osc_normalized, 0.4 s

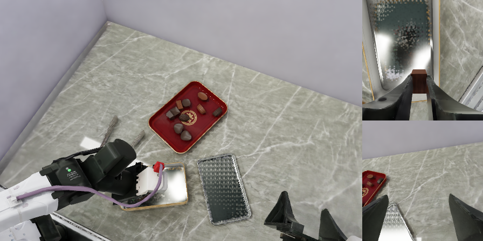R 308 -219 233, 100 5 0, 5 -98 -18, 89. L 200 139 84, 17 -54 -82, -88 -46 12, 21. Camera 167 -7 773, 36 17 -92, 41 -91 -1

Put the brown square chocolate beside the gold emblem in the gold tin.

[0.000, 0.000, 0.000, 0.000, 0.000, 0.000, -0.99, -0.063, 0.033, -0.273, 0.144, 0.259, 0.007, 0.78]
